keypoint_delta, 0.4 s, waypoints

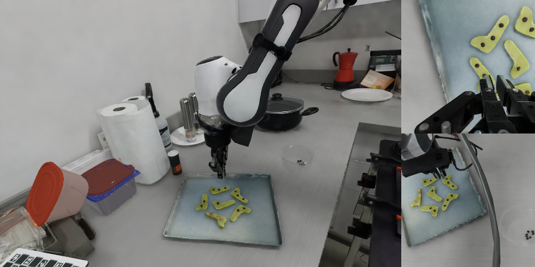R 11 407 507, 1 100 -1, -36 0 -93, 13. Camera 488, -6 45 89, 99 13 0

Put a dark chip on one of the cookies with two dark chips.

R659487562490499498505499503
